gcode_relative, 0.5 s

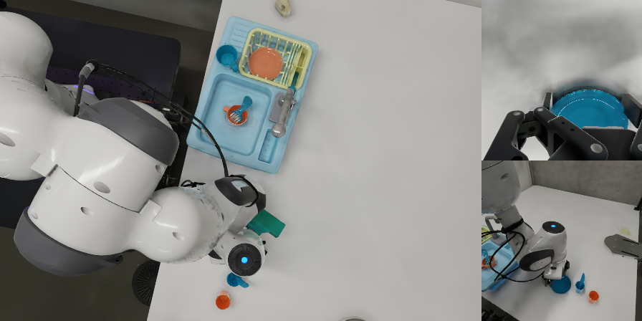R 473 -222 1, 0 0 -100, 91 -42 0, 86. Camera 434 -72 1053, -1 6 -100, 98 20 0

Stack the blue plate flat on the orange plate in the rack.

G91 G1 X0.1 Y0.5 Z0.2 A-0.1 B-0.1 C-0.1 S68.3
